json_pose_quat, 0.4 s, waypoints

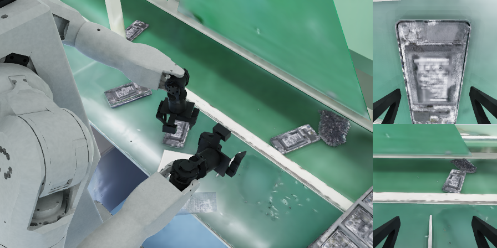R 451 -250 149, 94 0 -34, 0 -100 1, 89. L 472 -13 24, 0 0 -100, -49 87 0, 89. Camera -64 -564 997, 45 43 -78, 69 -72 0
{"right": {"position": [0.451, -0.250, 0.149], "rotation": [0.003, 0.818, 0.005, 0.575], "gripper": 0.089}, "left": {"position": [0.472, -0.013, 0.024], "rotation": [0.002, 0.253, -0.968, 0.001], "gripper": 0.089}}

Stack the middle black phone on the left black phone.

{"right": {"position": [0.453, -0.249, 0.151]}, "left": {"position": [0.470, -0.014, 0.010], "rotation": [-0.001, 0.250, -0.968, 0.000], "gripper": 0.090}}
